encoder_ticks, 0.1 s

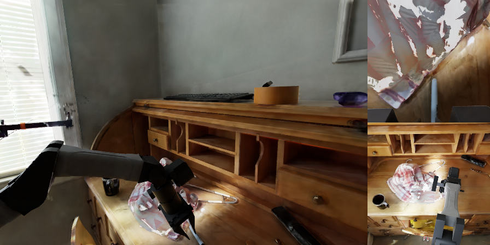R joints -14 148 129 -47 -6 -89, 575 -167 34, 43 1 -90, 88 -23 42, 22. Camera 256 -534 467, 63 76 -18, 77 -64 -3
1891,3728,3516,1518,1976,1033,22

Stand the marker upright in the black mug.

1902,3748,3548,1534,1979,1056,22
